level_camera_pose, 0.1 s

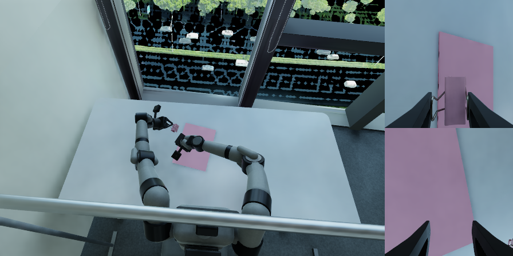R -32 1168 590, -15 95 29, -83 -28 49, 39. L -119 1148 722, 70 64 32, 71 -68 -19, 33. Camera 1259, 2 85 52, 100 -2 0
R492792397485595529417472549039 L470787431570564532571432481033

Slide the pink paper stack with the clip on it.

R488792398492595529411480542037 L470787431570564533571432481027
